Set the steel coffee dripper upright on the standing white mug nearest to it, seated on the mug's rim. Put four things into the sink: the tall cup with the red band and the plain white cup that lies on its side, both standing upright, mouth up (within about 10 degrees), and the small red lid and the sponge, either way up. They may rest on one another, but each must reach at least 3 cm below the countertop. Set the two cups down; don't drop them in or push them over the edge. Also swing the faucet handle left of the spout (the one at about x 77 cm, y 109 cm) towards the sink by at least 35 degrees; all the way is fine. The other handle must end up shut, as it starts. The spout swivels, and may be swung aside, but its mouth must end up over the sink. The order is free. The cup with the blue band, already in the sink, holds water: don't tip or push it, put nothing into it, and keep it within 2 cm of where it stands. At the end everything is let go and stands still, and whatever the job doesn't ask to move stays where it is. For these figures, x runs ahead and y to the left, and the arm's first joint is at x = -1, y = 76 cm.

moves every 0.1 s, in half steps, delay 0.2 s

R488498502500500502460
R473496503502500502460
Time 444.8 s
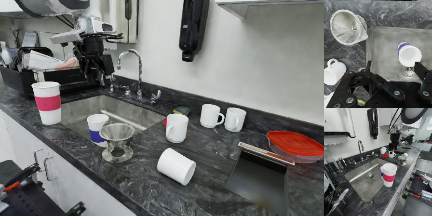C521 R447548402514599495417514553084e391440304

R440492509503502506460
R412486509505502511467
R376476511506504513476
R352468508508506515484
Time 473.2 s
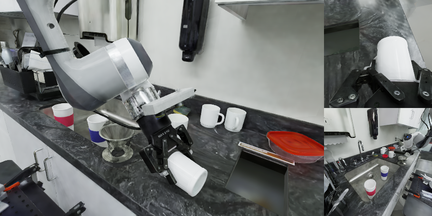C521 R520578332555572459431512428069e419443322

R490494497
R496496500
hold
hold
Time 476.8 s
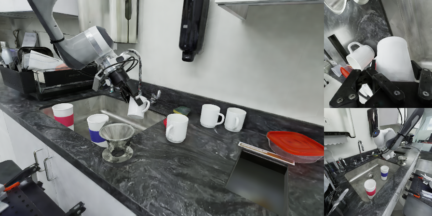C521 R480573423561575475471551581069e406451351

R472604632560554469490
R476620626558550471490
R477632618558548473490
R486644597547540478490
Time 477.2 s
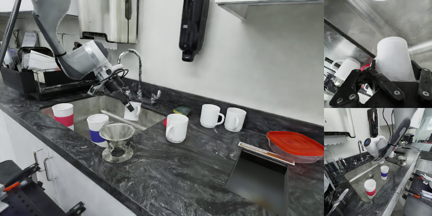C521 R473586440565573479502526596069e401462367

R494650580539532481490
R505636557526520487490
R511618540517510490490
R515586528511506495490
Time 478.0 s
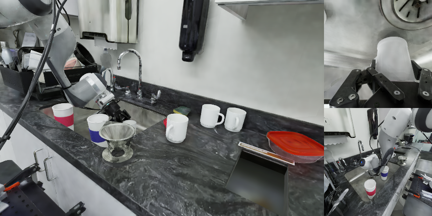C521 R469617453570569481523503597069e396487385

R513508508
R513508506504502500516
R514508504504502500516
R512510501504500500516
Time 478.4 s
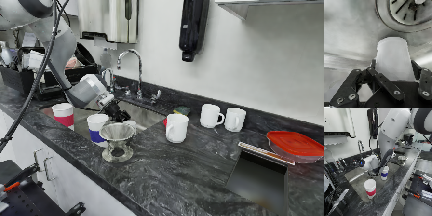C521 R469617454570569482523502597069e396488385

R508510503502500500510
R502510500
R500508500
R498504502
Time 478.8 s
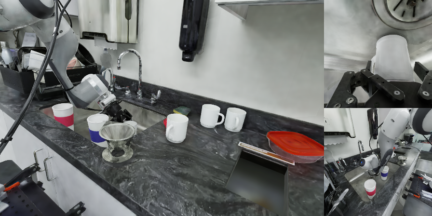C521 R471617454569570482524501597085e397489385

hold
hold
hold
hold
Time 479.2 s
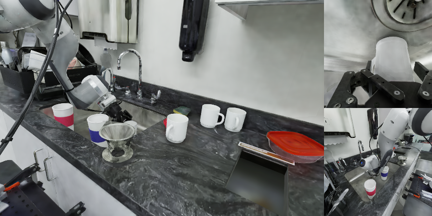C521 R471618454570570482524501597085e397489386

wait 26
R490488501
R479478504
R465466506
R457458507
R451452508
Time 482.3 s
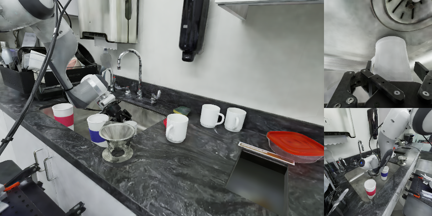C521 R469616455570569482524501597085e396488385

R449450508
R472446501501498508500
R497446496502496514500
R543440479501492528460
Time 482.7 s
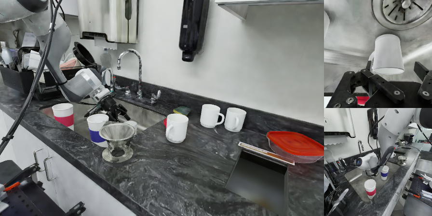C521 R462608457571569484523500597085e395482382

R579434467499488538460
R608430455502484549460
R622426445503480555465
R622422439507478557474
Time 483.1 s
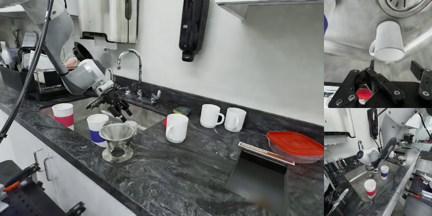C521 R468600455565575485520503598069e399475377

R615420438507476555482
R610420439510476554491
R606420441510476554500
R605422447510476552500
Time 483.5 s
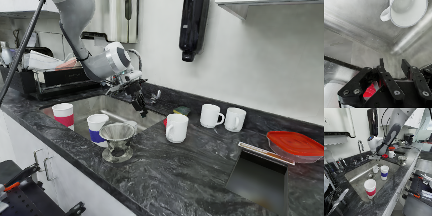C521 R491587443541591490510507599038e417462364

R609422447510476552500
R602430460508478545500
R596440476507480541500
R575470493506482533500
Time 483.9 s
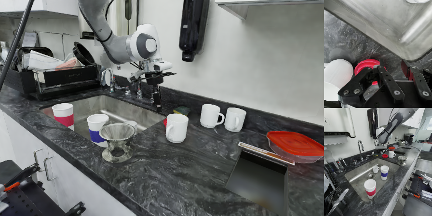C521 R508574432517599496500504600038e428457353

R561498510507486527500
R542530521506490519500
R531552526504494513500
R523548525503496508500
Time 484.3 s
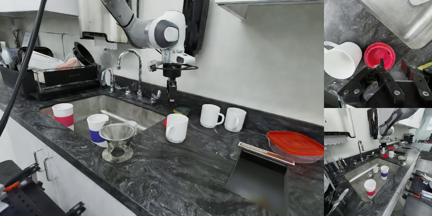C521 R516568428503600498493502600038e434459350

R519536523503496506500
R522520519505498505500
R522510517506498503500
R522508515506498503500
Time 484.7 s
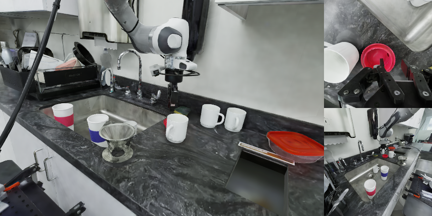C521 R516573429501600497492503600038e437461352

R522508515506498503500
R521510511
R515510508
R507506505
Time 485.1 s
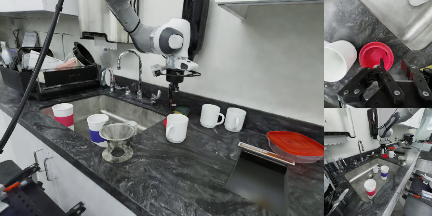C521 R518573430500600499491501600038e438462352

R501502504
hold
R496496500
R496496498
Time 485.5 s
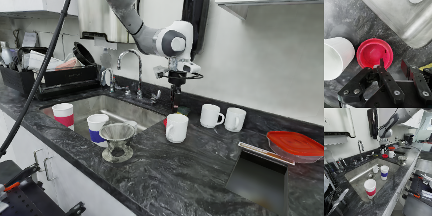C521 R519575431500600500491500600038e440464353

R497498496
R497498496
R497498496
R497498496
R496498498
R496498498
R496498498
R496498498
R496498498
R496498498
R496498498
R496498498
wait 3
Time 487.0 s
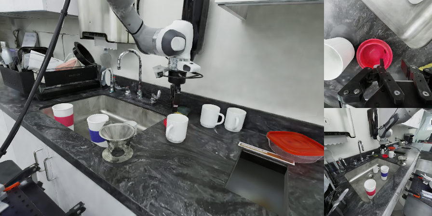C521 R519574431500600500491500600038e439464353

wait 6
R506516501
R510532503
R510558503
R513580508
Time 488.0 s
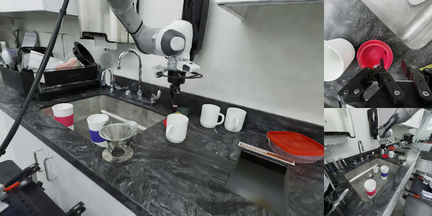C521 R518575430499600499490501600038e439464353

R515582510
R515574510
R515550512
R515528512
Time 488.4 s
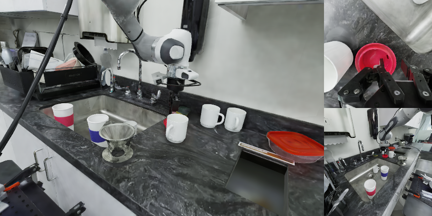C521 R518584430499600498491502600038e441466355

R515514512
R515508512
R515508512502500498462
R513508510502500498462
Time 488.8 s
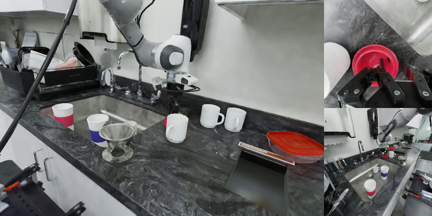C521 R518587430499600499491501600038e442468356

R511508507502500498465
R509506507502500500473
R506504503500500500482
R504504502500500500484
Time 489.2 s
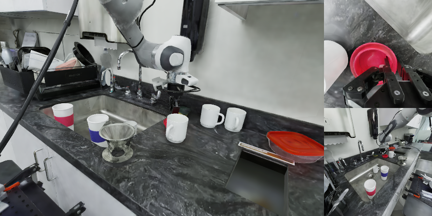C521 R519587431500600500491500600017e442469356

R502504500500500500484
R502504498500500500484
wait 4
R502488498
R502472498
R500458498
R498446498
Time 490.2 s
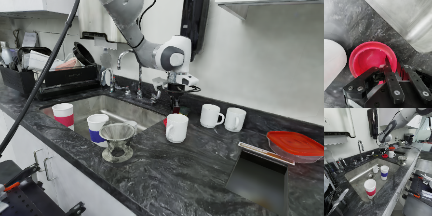C521 R520587432500600500491500600017e443469356

R493452493
R487460488
R486468484
R484474484
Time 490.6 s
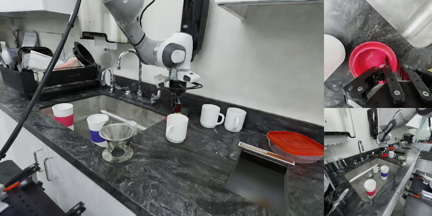C521 R521583433502600501491499600017e442469356

R484476484
R484476484
R486478486
R489484489
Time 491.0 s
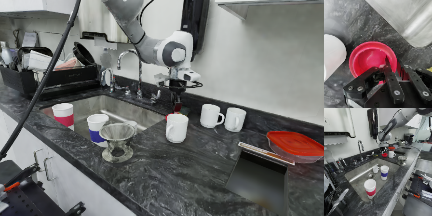C521 R521582433501600500491500600017e442468356

R491492489
R493500491
R495504493
R498504498
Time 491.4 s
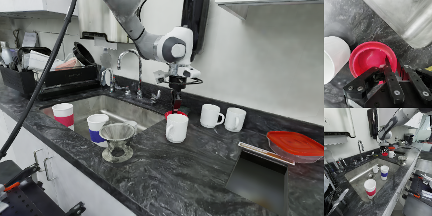C521 R520580432500600500491500600017e441466355

hold
R503502504
R505500505
R505500505
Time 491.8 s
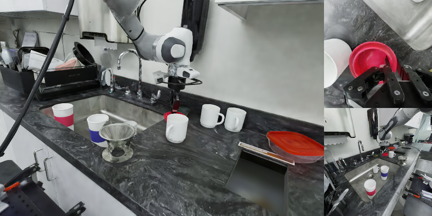C521 R519580431500600499491501600017e441466354

R505500505
R505500505
R503500504
R504500502
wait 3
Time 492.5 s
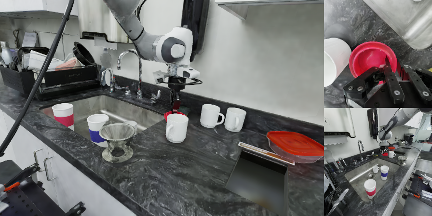C521 R519580431500600500491500600017e440466355

R487500508
R472498517502498500490
R435496536508496501490
R403492552512496501490
R361492567516496502490
R333490576516496502490
R317498576516498502490
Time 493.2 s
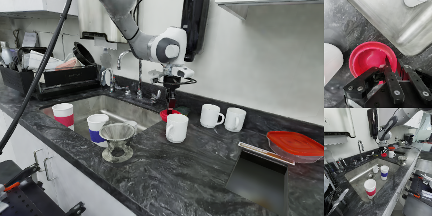C521 R510580439501600504486496599017e437464355

R312504571516500502490
R313520562512502499490
R318532554510504499490
R323548549504506499490
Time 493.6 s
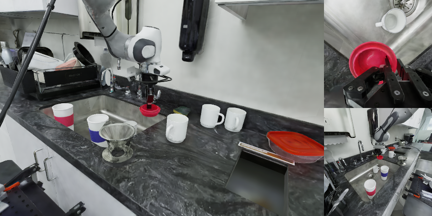C521 R483581453501599513482488598017e428460356

R327560543500508498490
R338578538496510500490
R346594535492510499490
R361616531486512500490
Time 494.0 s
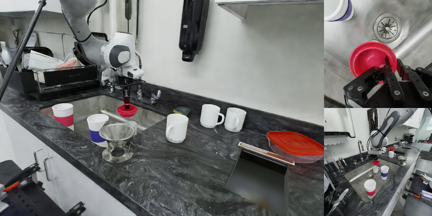C521 R455588461501599514483486598017e420460361

R374630527482514500490
R404634524480514502490
R428632525480514502490
R465614522486512500490
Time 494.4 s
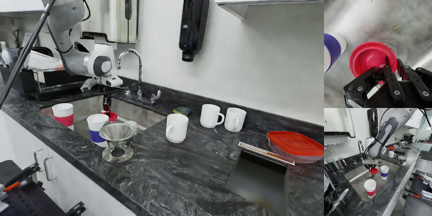C521 R432605463500600506486494599017e414467369

R490596517488510499490
R504572513492508499490
R508554513496506498490
R506534513496504498490
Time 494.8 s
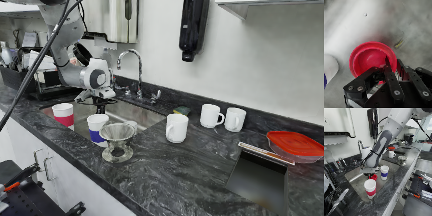C521 R426620465499600501489499599017e412476377

R502520512
R501512510498504498524
R501510508498504498524
R501510506498506498524
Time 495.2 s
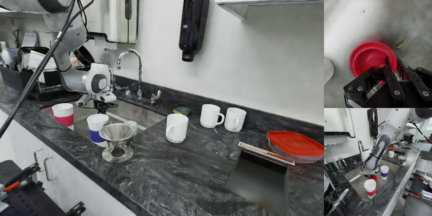C521 R427623465500600500489500599017e413479379

R500510504498504500516
R500510502498504500508
R500506500
hold
